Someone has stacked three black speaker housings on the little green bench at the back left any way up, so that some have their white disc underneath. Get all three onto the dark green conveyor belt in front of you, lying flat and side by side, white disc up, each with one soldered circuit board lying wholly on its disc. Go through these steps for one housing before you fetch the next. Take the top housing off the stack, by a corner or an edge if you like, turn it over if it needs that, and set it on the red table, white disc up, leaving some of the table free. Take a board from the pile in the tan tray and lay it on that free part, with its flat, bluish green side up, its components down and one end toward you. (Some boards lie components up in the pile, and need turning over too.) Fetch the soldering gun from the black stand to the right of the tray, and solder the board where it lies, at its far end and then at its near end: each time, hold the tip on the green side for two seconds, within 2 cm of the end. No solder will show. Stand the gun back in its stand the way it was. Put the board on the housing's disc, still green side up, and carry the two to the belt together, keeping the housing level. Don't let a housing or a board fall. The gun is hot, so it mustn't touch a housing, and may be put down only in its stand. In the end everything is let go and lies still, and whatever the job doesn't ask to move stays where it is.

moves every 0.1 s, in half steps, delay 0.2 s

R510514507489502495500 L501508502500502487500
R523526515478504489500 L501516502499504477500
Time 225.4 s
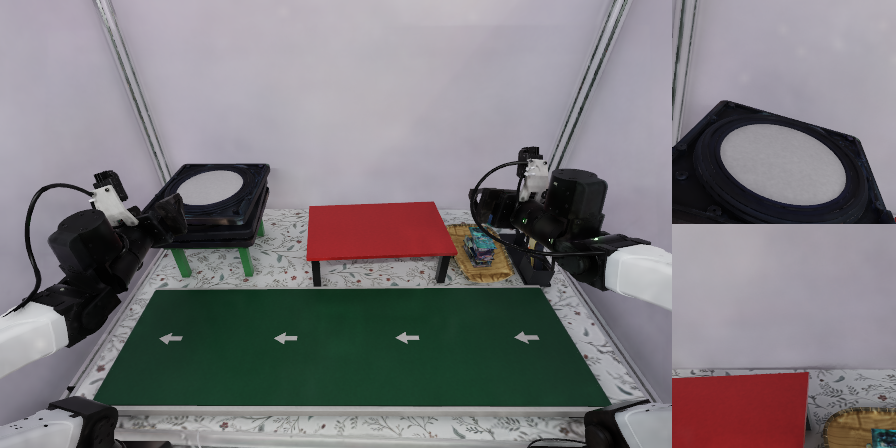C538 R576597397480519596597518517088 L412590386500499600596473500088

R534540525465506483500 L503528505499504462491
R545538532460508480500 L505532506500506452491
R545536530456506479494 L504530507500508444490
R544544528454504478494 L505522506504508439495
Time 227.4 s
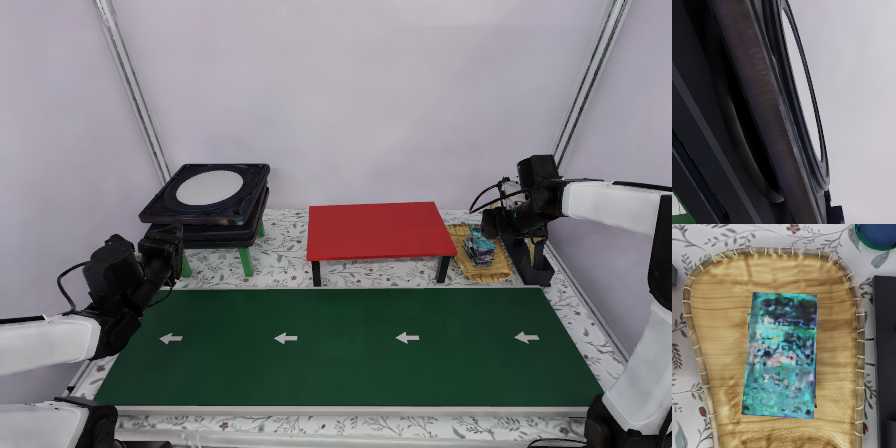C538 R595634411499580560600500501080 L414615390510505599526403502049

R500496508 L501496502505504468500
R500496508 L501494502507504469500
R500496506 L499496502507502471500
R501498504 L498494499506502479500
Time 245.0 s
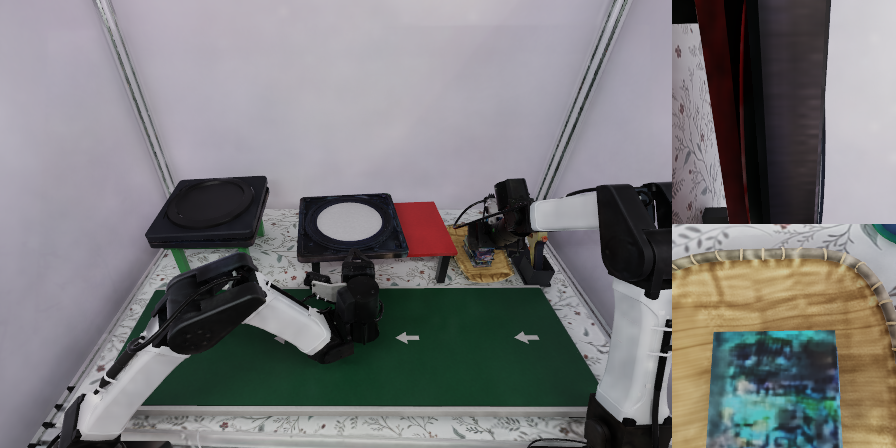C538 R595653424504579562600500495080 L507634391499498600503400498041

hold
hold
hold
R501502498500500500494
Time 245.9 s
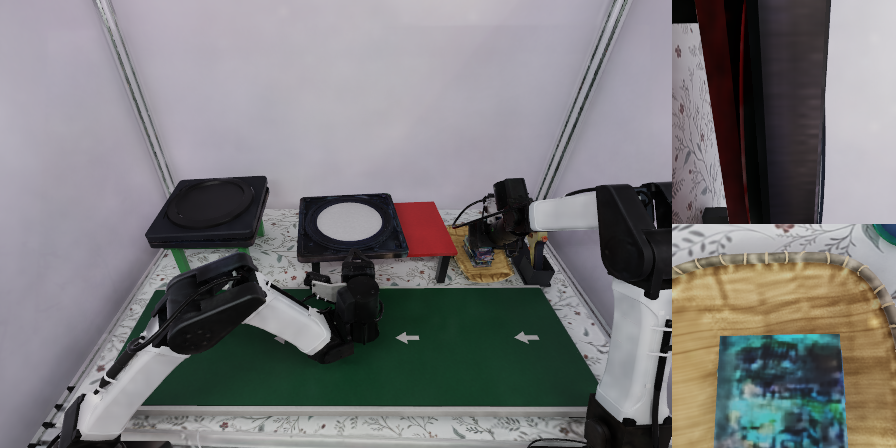C538 R595652424504578562600500494068 L507634391499498600503400498041

R501502498500500500488
R501502498500500500488
R501504498498500499488
R501504496498500499488
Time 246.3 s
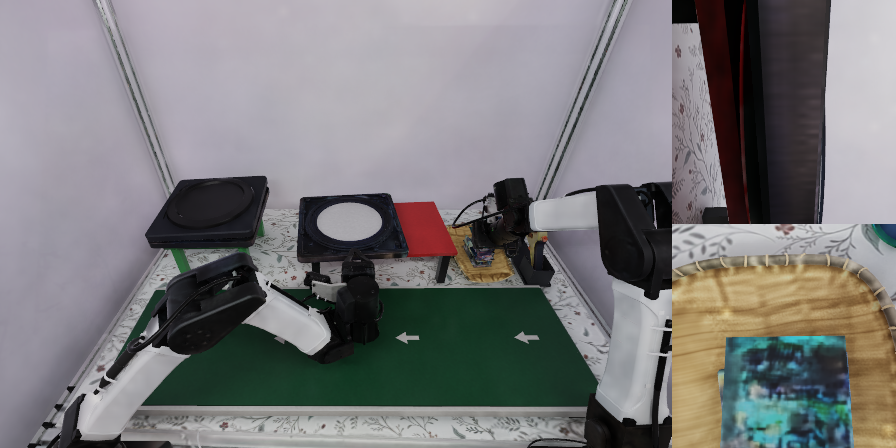C538 R595652424504578562600500494051 L507634391499498600503400498041

R499504496498500499494
R501504496498500499494
R500482492498500499494
R500462487498500499504
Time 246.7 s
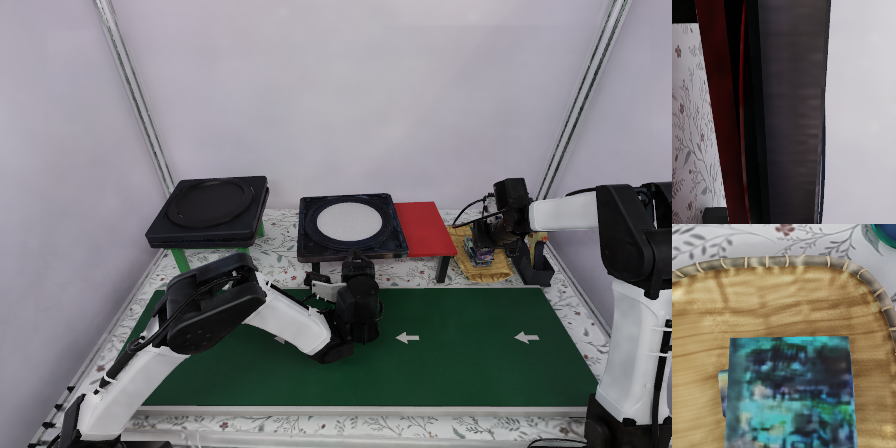C538 R595652424504578562600500494049 L507634391499498600503400498041

R499436483
R498410479
R498386479
R497370482
R496372480
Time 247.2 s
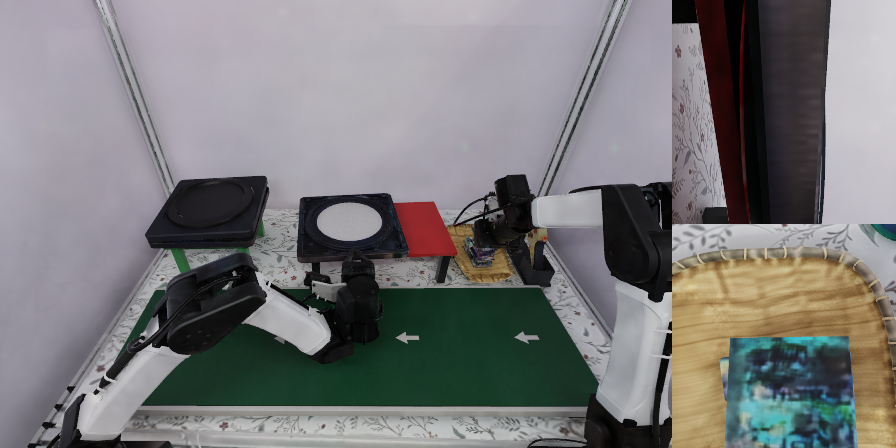C538 R595649422504580560600500494049 L507634391499498600503400498041

R495382475
R479400473
R462410472498498499500
R438434477498496499500
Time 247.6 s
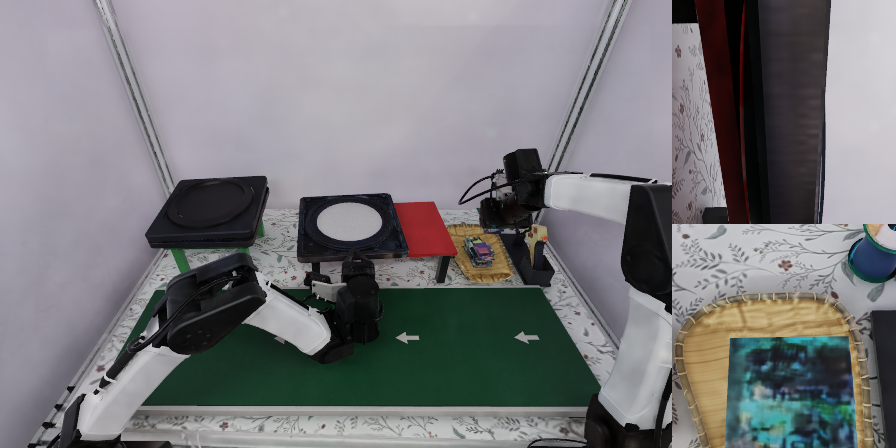C538 R594631421504578562600500494049 L507634391499498600503400498041

R424452481499496502500
R420466487499496502500
R423476494
R425480499502500501500
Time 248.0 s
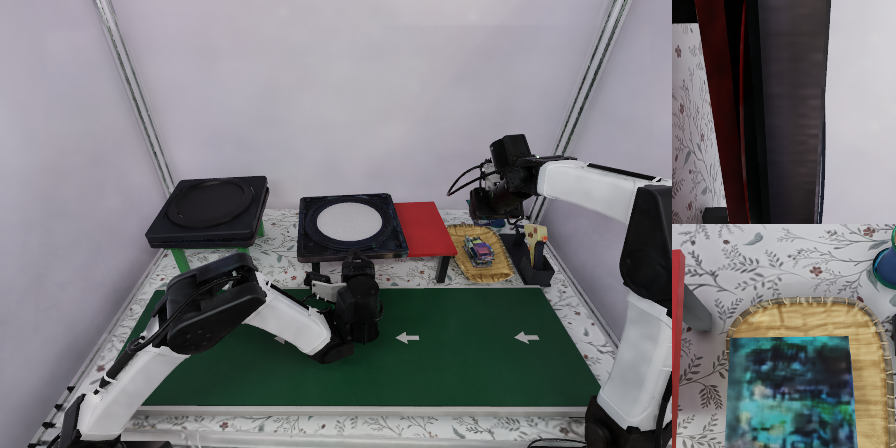C538 R584626420502579562600499498049 L507634391499498600503400498041

R426492503
R426504503498500499500
R425506505
R429506506498500499500
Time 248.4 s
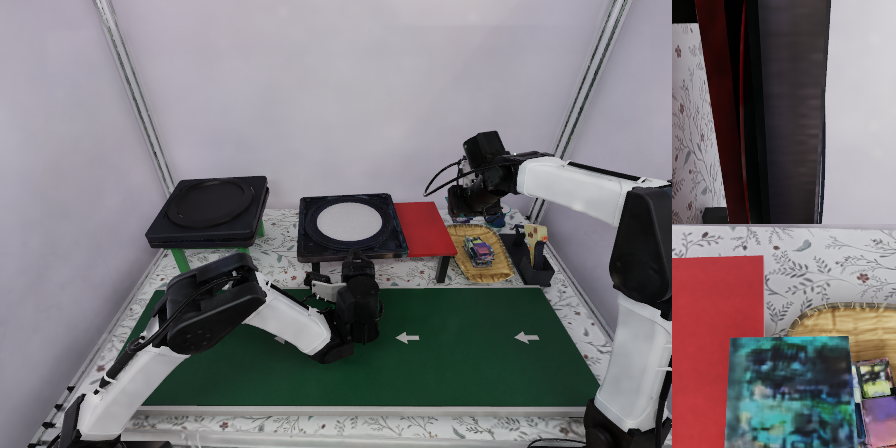C538 R570624419499578563600500501049 L507634391499498600503400498041

R436506506
R460504503
R477514501
R489520501
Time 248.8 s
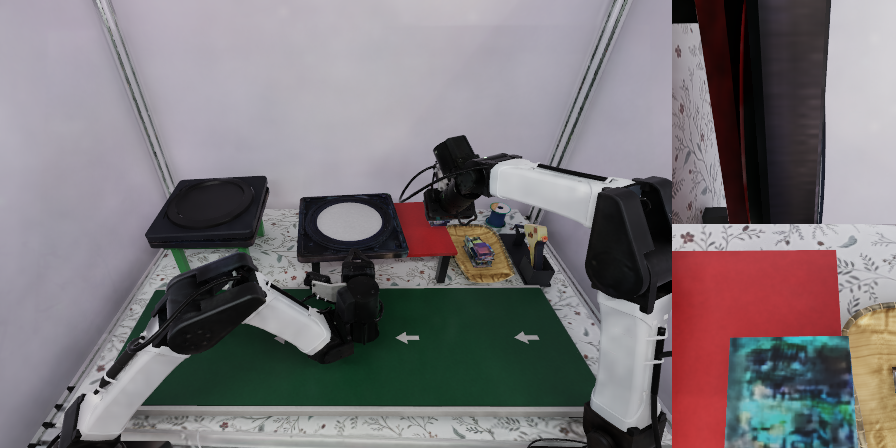C538 R558626420497578562600500504049 L507634391499498600503400498041

R497518503
R497524503
R499530504
R501534502
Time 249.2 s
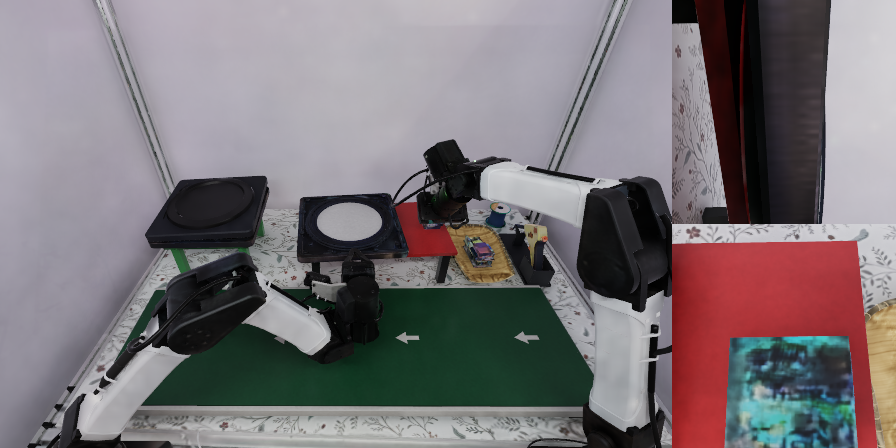C538 R555628420498579562600500503049 L507634391499498600503400498041

R502530501
R499526502
R499522502
R499524502
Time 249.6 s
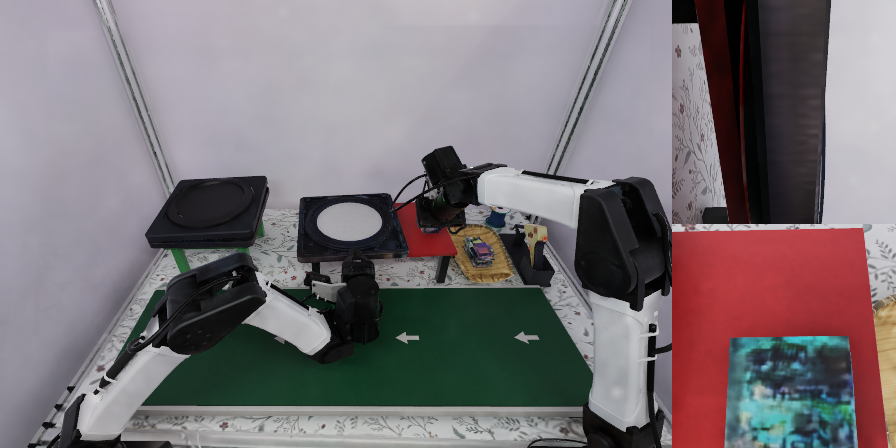C538 R555632420498579562600500502049 L507634391499498600503400498041

R502528501
R502526501
R502520501
R502512501
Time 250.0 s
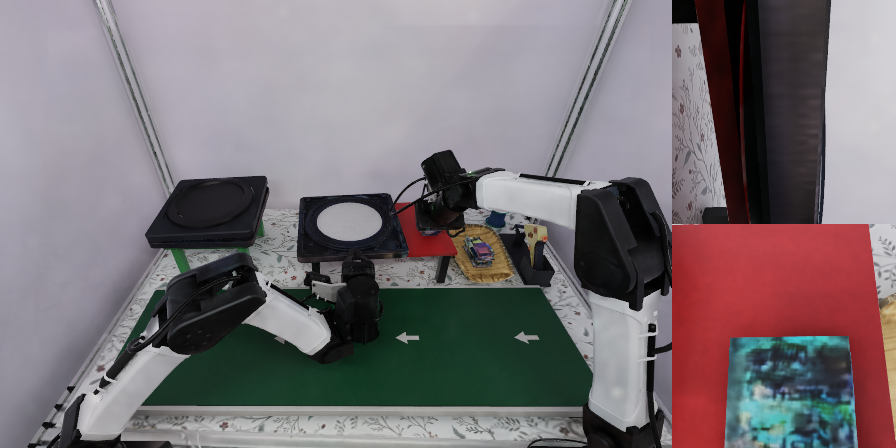C538 R555634420498579562600500502049 L507634391499498600503400498041

R502510501
R502510499
R502510499
R502510499
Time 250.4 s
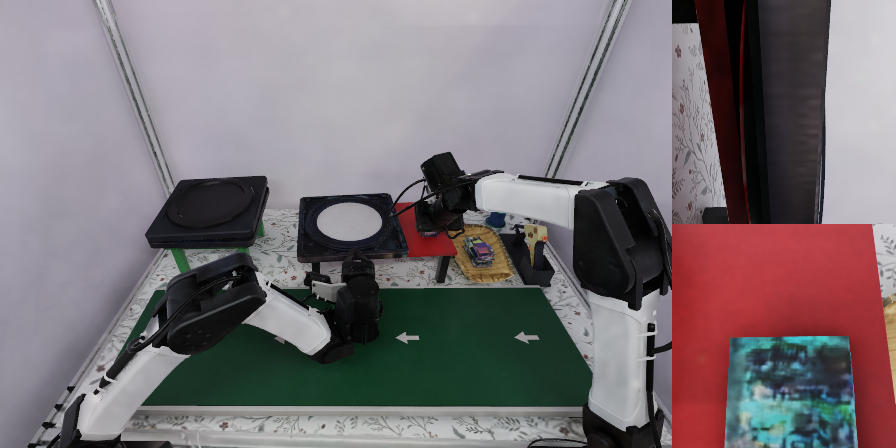C538 R555635420498578562600501502049 L507634391499498600503400498041

R501506498
hold
hold
hold
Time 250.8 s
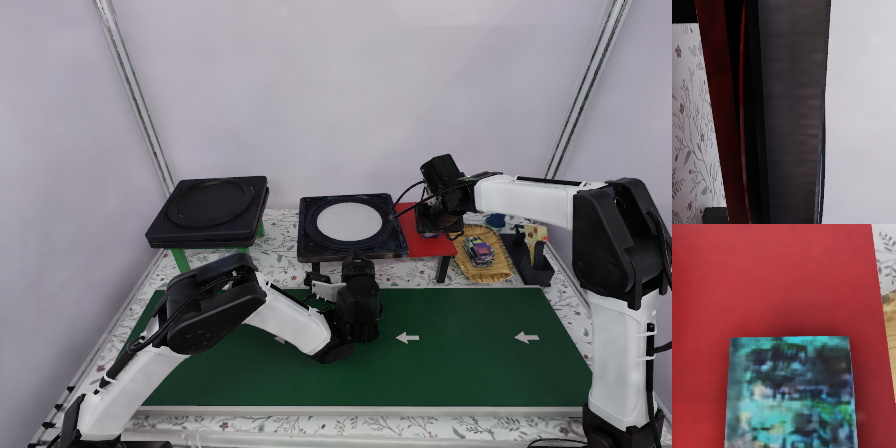C538 R555636420499578562600500502049 L507634391499498600503400498041

hold
R500502500500498500530
R500502500500498500530
R500500500500498500521
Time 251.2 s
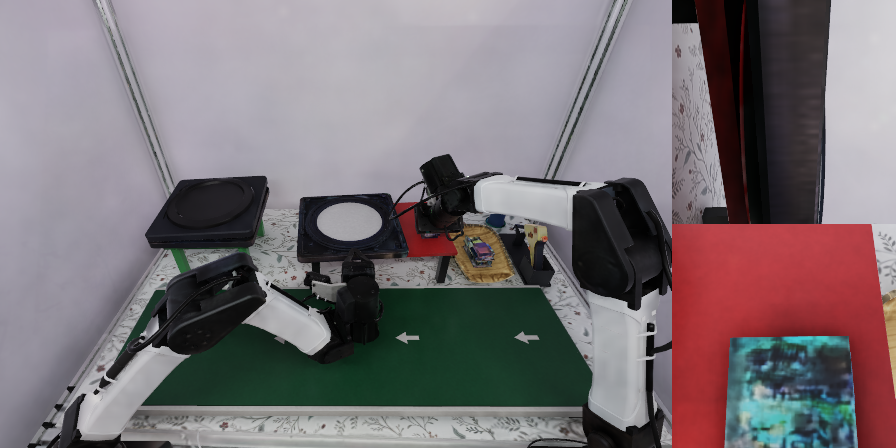C538 R555636420499578562600500502053 L507634391499498600503400498041

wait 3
R500480494
R500460487
R499440481
R499418477
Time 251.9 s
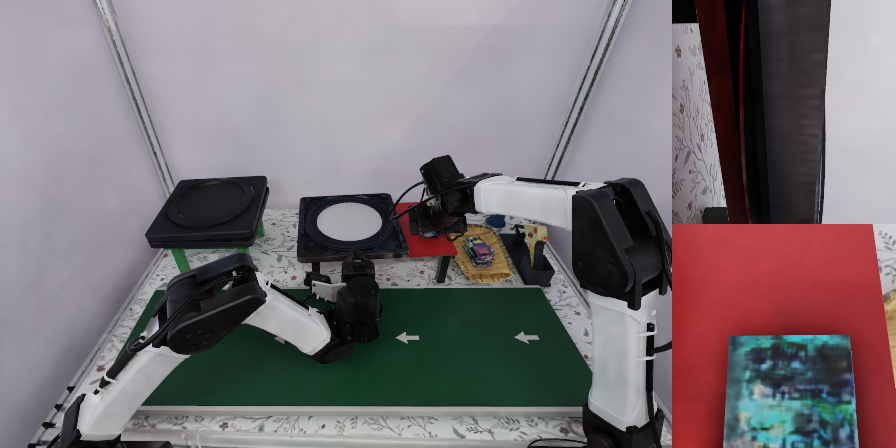C538 R555636420499578562600500502078 L507634391499498600503400498041

R504396474
R511380470508498502500
R543400469508500502500
R571426471508500502500
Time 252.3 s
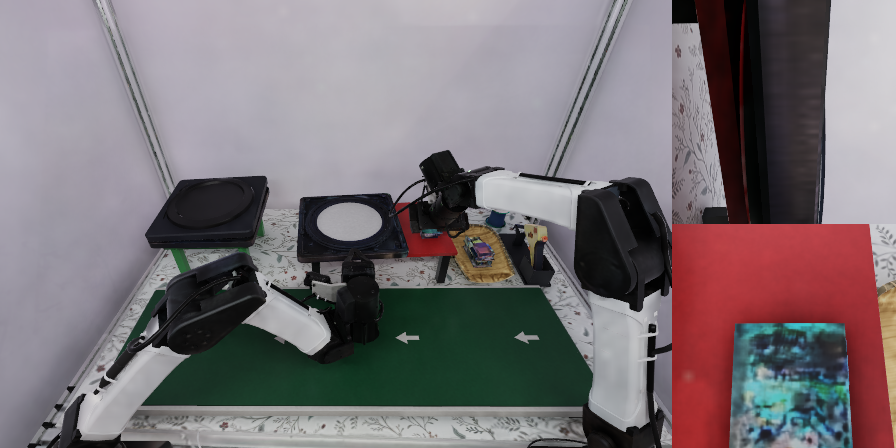C538 R555632418500580560600499502078 L507634391499498600503400498041

R578454477
R592482477502500499495
R587488482504498501495
R572486484506496502500
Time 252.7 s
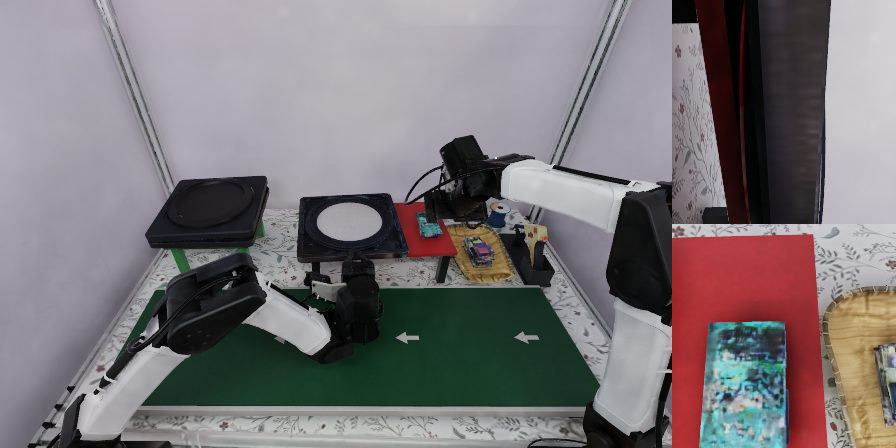C538 R563623414500578562600499501077 L507634391499498600503400498041

R575474487510496503500
R576466491513494504500
R569468492513494504500
R576472491511494503495
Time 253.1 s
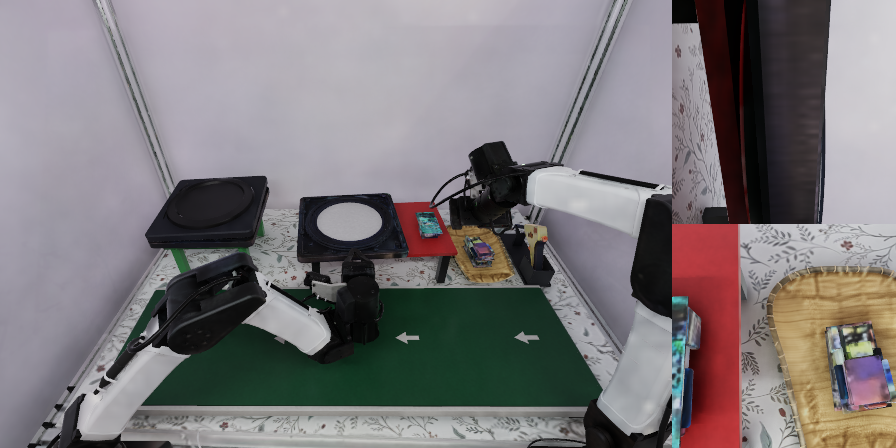C538 R577626411502579561600498498073 L507634391499498600503400498041

R576474491511492503495
R567478491510492503500
R572478488512492502500
R572476490512492502500
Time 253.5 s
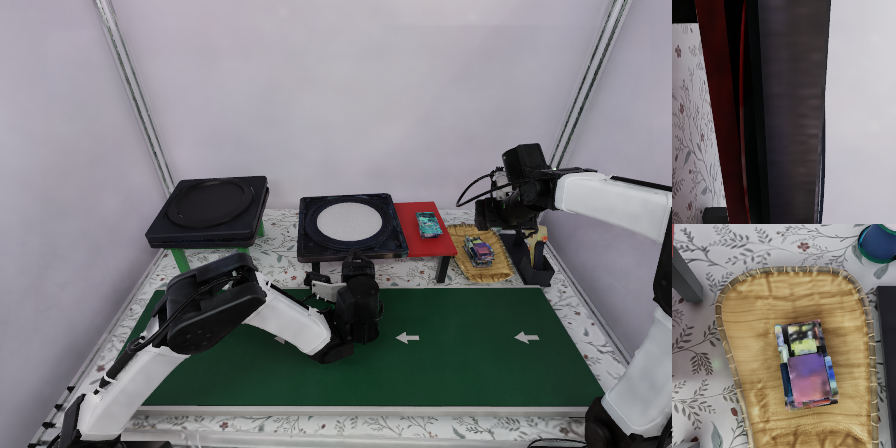C538 R592627409504578562600499496069 L507634391499498600503400498041

R566476490512492502500
R571474492512492502494
R567476491512490502495
R559478491512490502500
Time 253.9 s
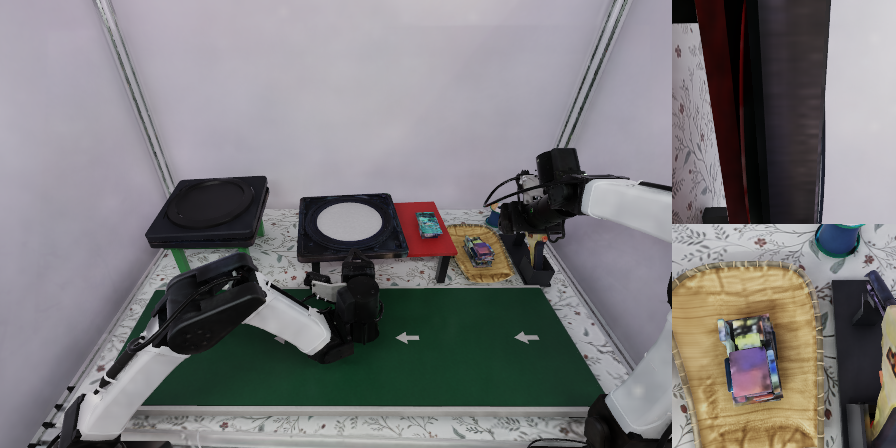C538 R603627408504577563600499495068 L507634391499498600503400498041

R553476491512490502500
R540474493512490502500
R533474495512490502500
R529474494510492501500
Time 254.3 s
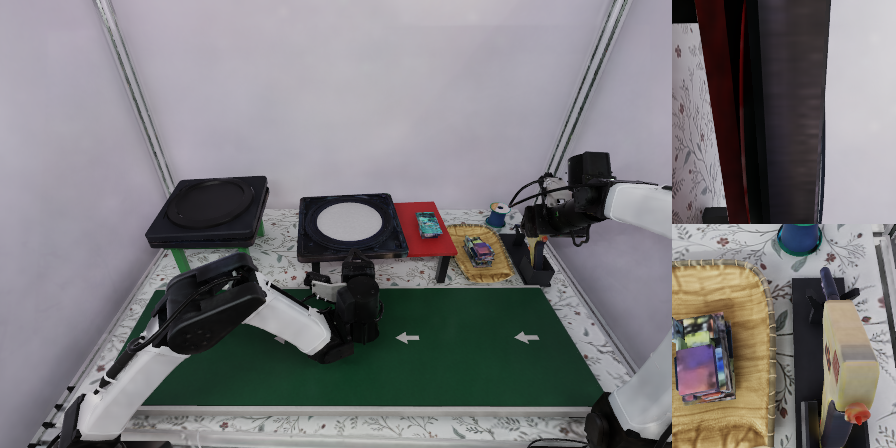C538 R615628406504576564600499495064 L507634391499498600503400498041

R516474496510492501500
R511474497510492501500
R509474497510492501500
R514476496510492501500
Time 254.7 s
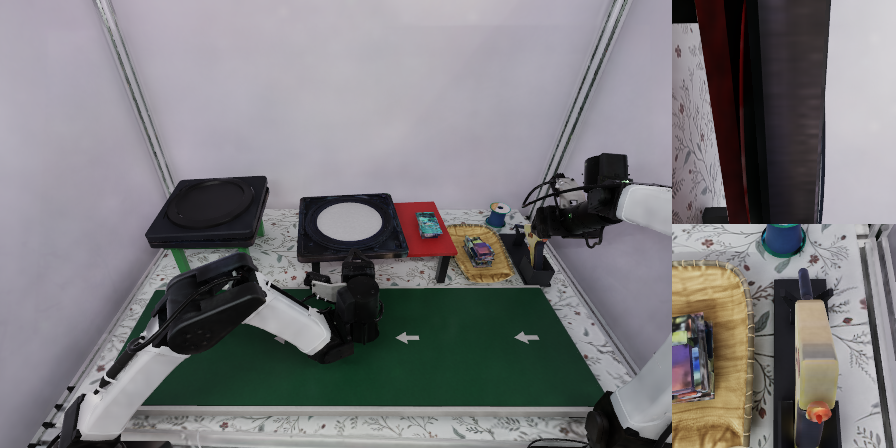C538 R620628405504576565600499495064 L507634391499498600503400498041

R516476494508494500500
R514476496508494500500
R511476497508494500500
R507476498508494502500
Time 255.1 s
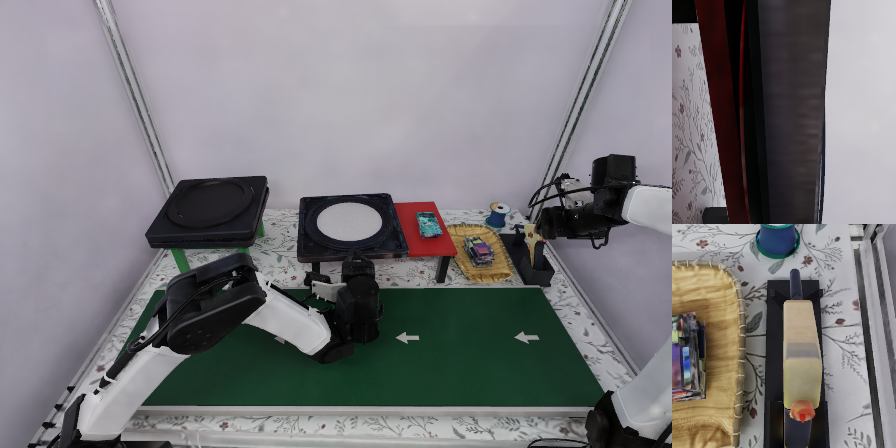C538 R622628405503575566600499496064 L507634391499498600503400498041

R502476499508494502500
R498476499508494502500
R496476501508494502500
R498476501508494502500
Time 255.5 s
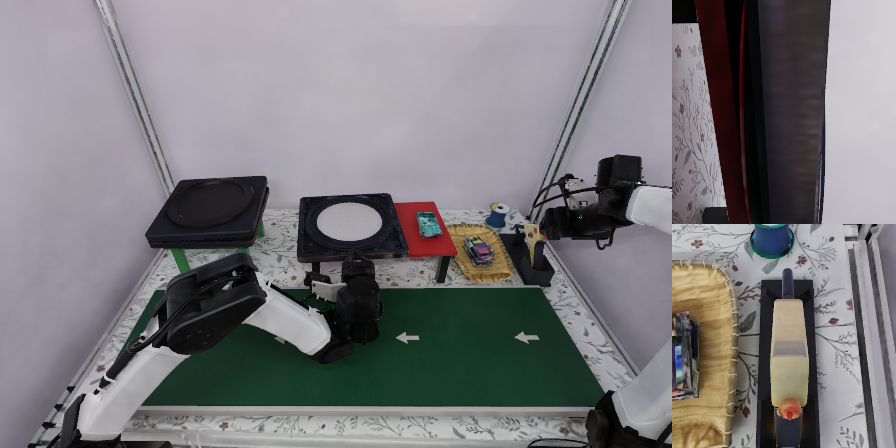C538 R624628405503575566600499496064 L507634391499498600503400498041

R498476499508494502500
R498478499508496500500
R498480501506498500500
R498486501
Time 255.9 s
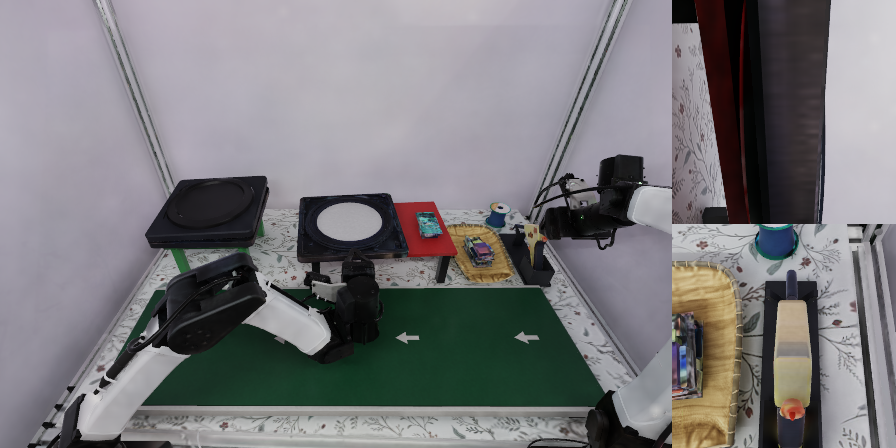C538 R624627405502574567600500497064 L507634391499498600503400498041

R498496501
hold
hold
hold
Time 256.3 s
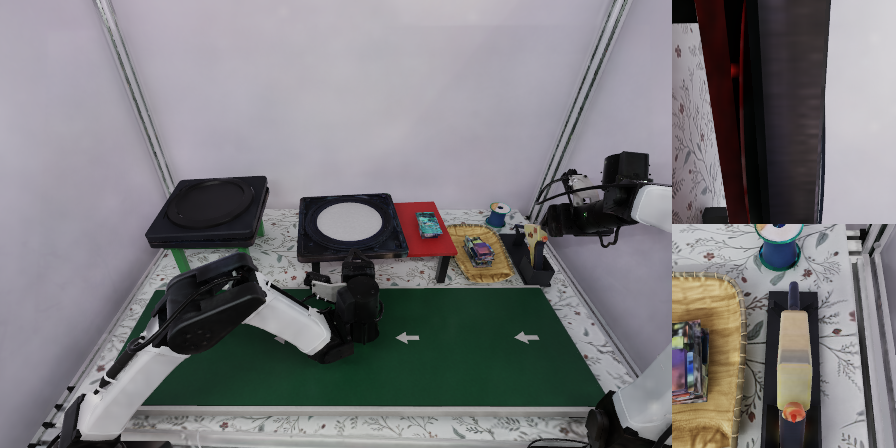C538 R623625404501573569600500498064 L507634391499498600503400498041

R503520511
R504536522500504500500
R507556533
R509580540496508501500
R506588542493508502500
R504580541494510500500
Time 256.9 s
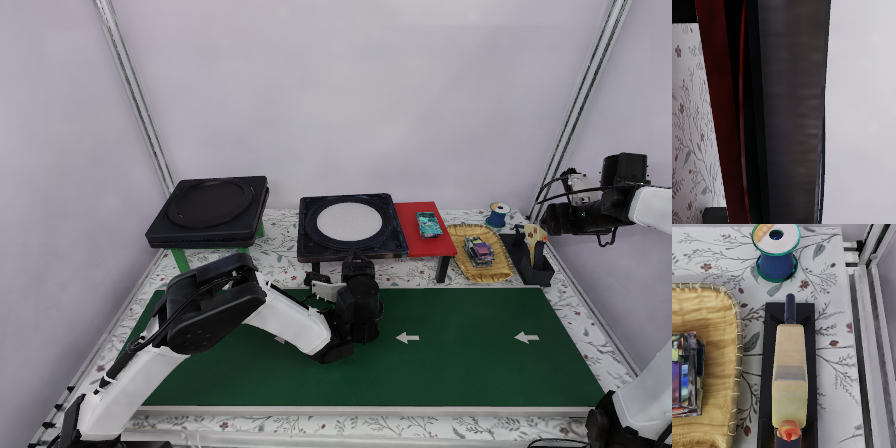C538 R624626407502571571600500498064 L507634391499498600503400498041

R504566541498508501500
R505556539498508499500
R506542529498508499500
R505536526498508499500
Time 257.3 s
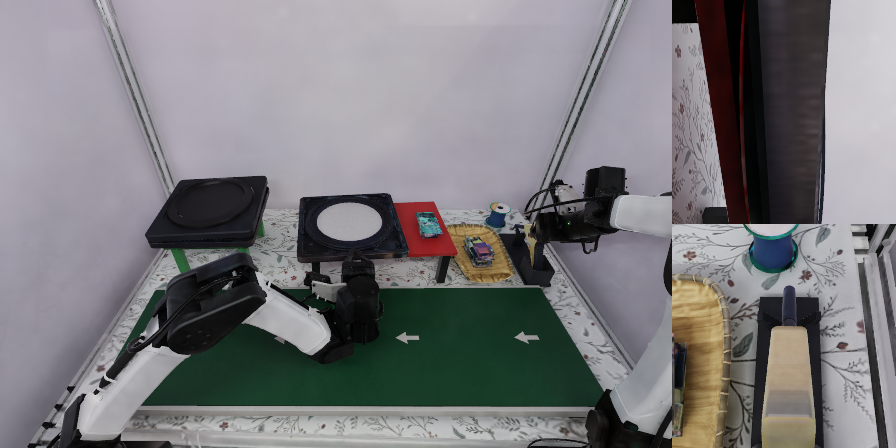C538 R625637413502572569600500497064 L507634391499498600503400498041

R502526528500508500500
R503526530500508500500
R503522524499506502500
R503516524500506500500
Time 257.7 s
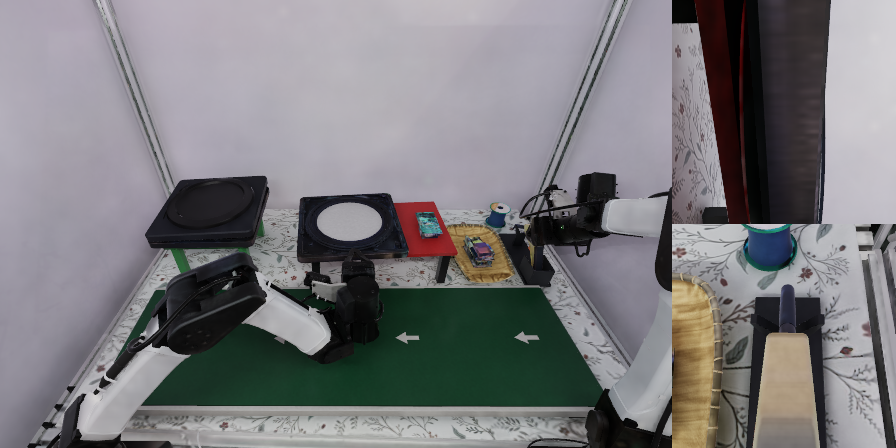C538 R625641416502573569600500497064 L507634391499498600503400498041

R505510526500506500500
R506512529500506500500
R504516528500506500500
R503520526500506500500
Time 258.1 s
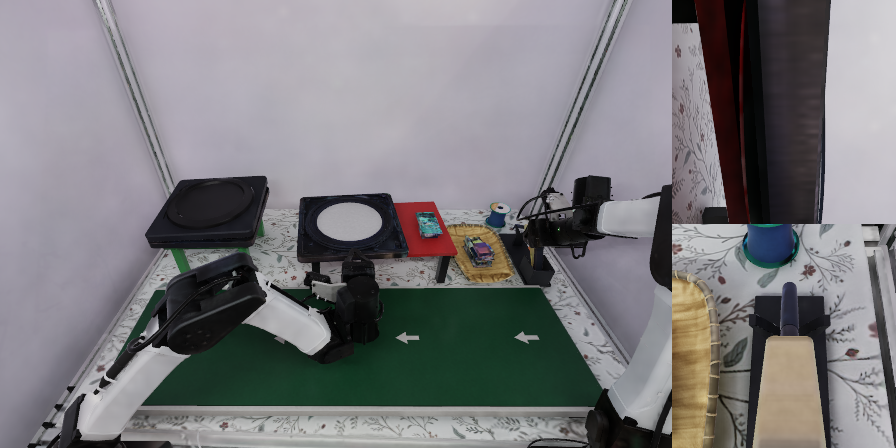C538 R625644417502573569600500497064 L507634391499498600503400498041

R502514521500506500500
R503508520500506500500
R504504516500506500500
R504502516500506500500
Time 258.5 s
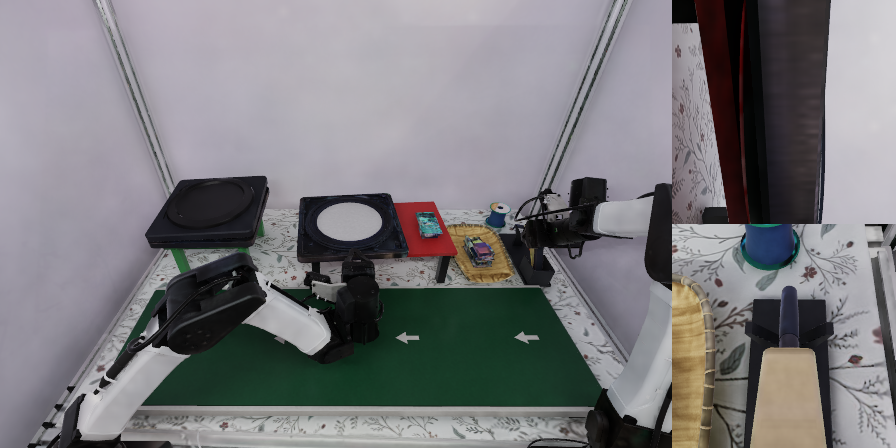C538 R625646419502573568600500497064 L507634391499498600503400498041

R502504513500506500500
R502506513500506500500
R501506511498506499500
R503506505
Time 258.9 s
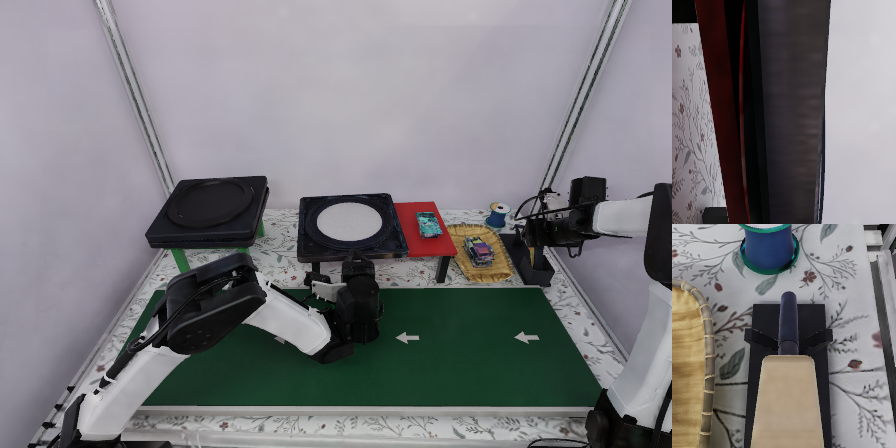C538 R625646420502572569600500496064 L507634391499498600503400498041

R501502502
hold
hold
hold
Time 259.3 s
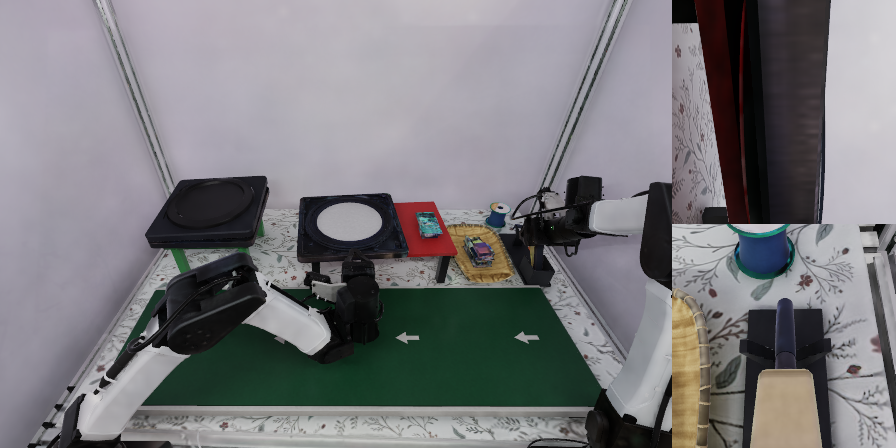C538 R625646421504573569600500494064 L507634391499498600503400498041

hold
R499502498500500500460
R499502498500500500460
R499502498500500500460
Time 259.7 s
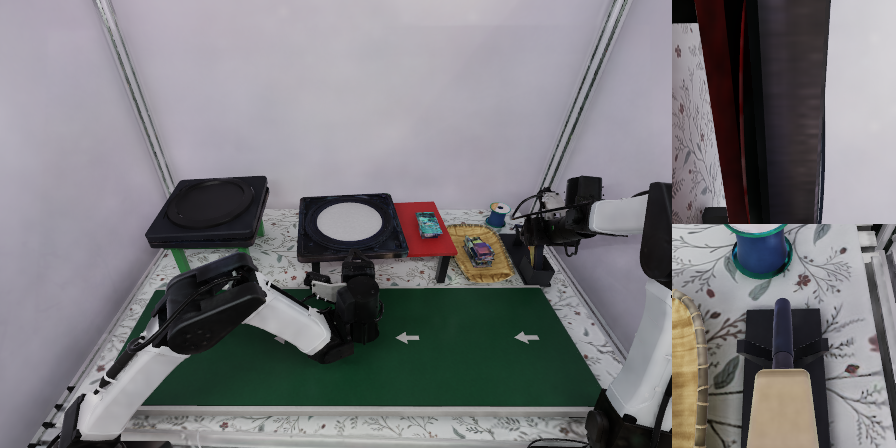C538 R625646421504573569600500494056 L507634391499498600503400498041

R499502498500500500476
R501500498500500500480
R501502498500500500480
R501502498500500500480
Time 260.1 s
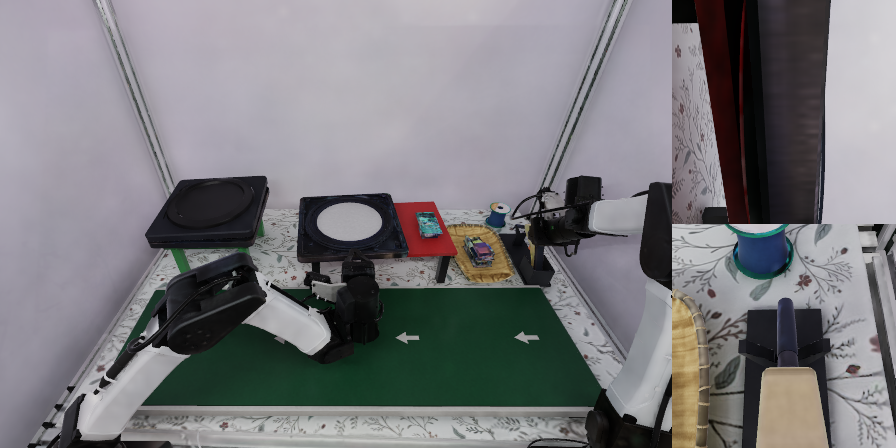C538 R625646422504573569600500494021 L507634391499498600503400498041

R501480498
R501458498
R501432498
R501406498
R501384498
R500364500507500498490
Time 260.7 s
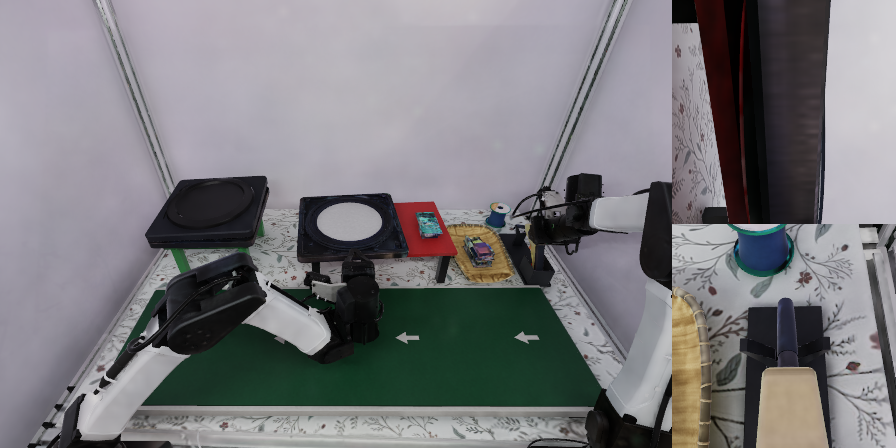C538 R625645421504575566600500494021 L507634391499498600503400498041

R502356501509500498490
R501358498509500498490
R490368493506498500490
R477376485
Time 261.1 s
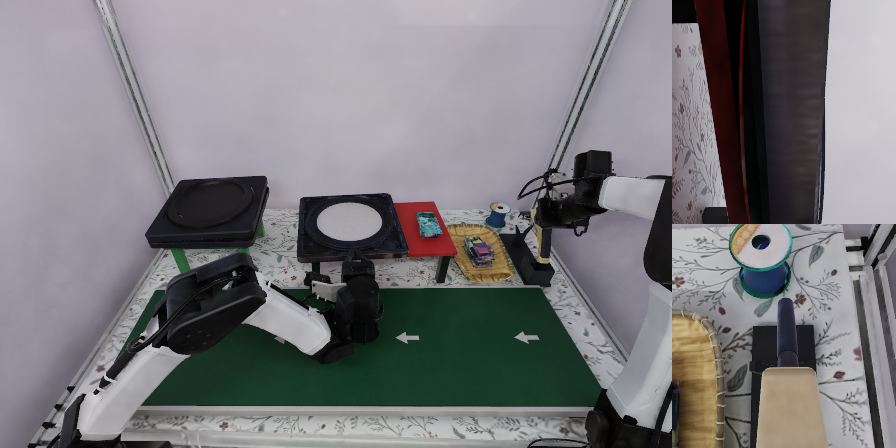C538 R626632422504575566600500494021 L507634391499498600503400498041

R452390477
R429402472502496501490
R439422473
R435432474
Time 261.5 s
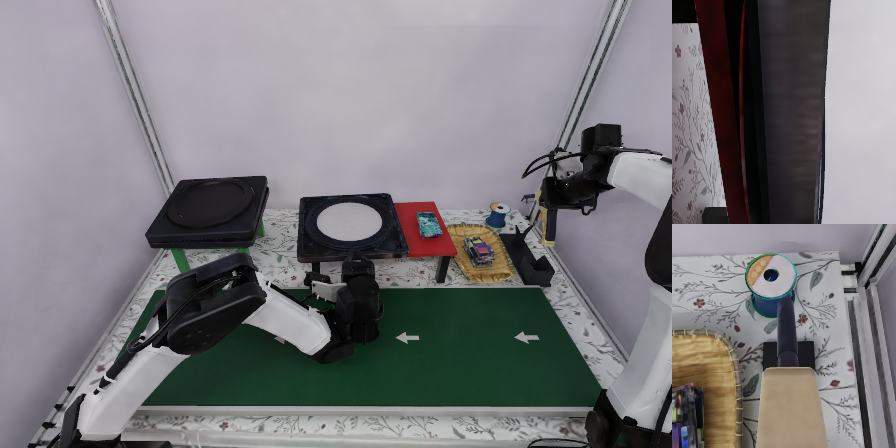C538 R623620422503575566600500494021 L507634391499498600503400498041

R437440475504500499490
R450446479506502500490
R436446477506500500490
R432446476506502502490
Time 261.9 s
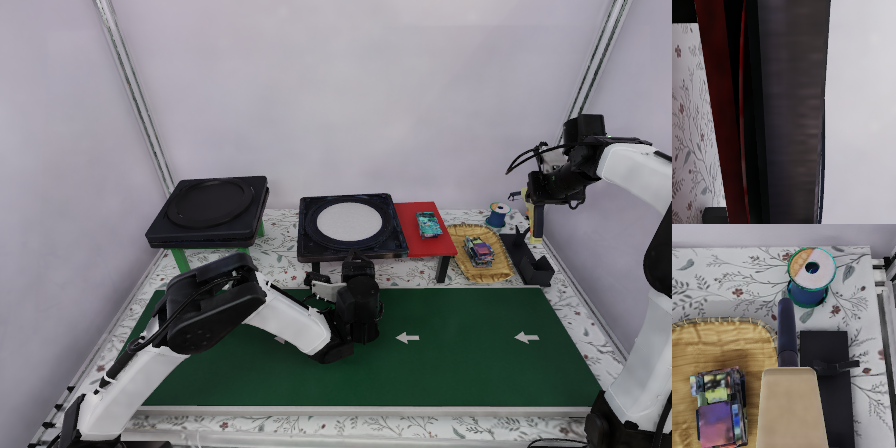C538 R611616419501577563600501497021 L507634391499498600503400498041

R448448478506502500490
R438448475506502502490
R437446475506502502490
R450446479506504500490
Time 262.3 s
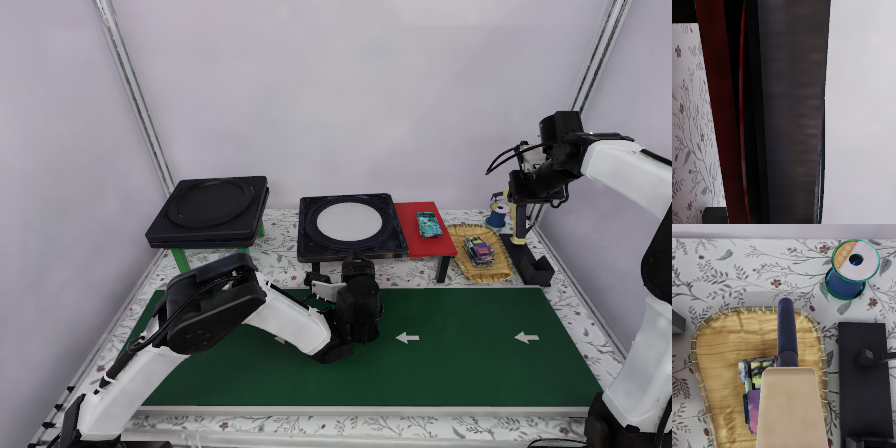C538 R600614417499579562600502500021 L507634391499498600503400498041

R440442478508502500490
R437438479508502500490
R455438482510504501490
R445440481510504501490
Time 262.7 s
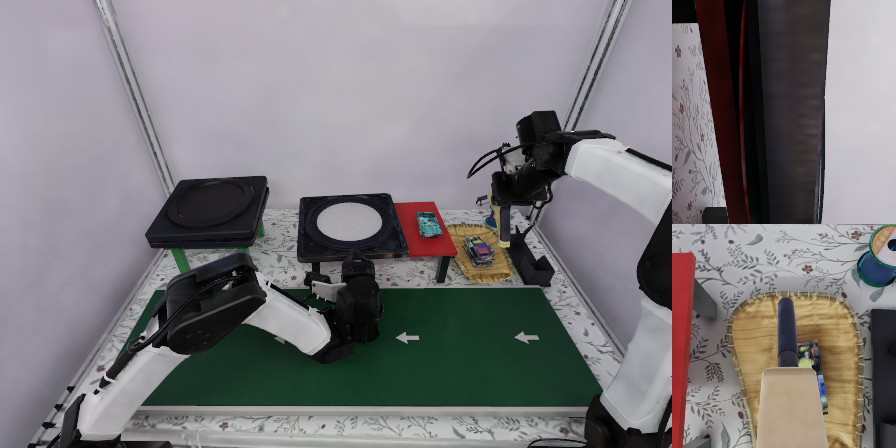C538 R589614414498581559600502502021 L507634391499498600503400498041

R444444479510504501490
R436450477508504500490
R426450476508502502490
R433454480508504502490
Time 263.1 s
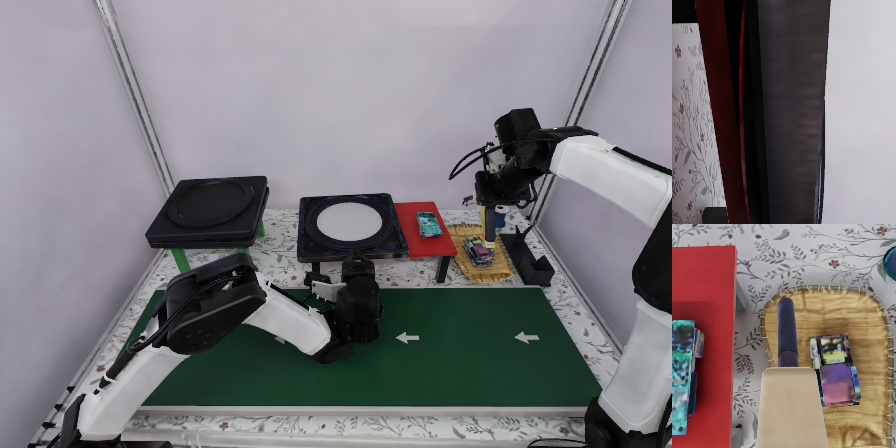C538 R579612412497581558600502503021 L507634391499498600503400498041

R443462483508506500490
R466470490506508500490
R473478492504508499490
R478480496504508499490
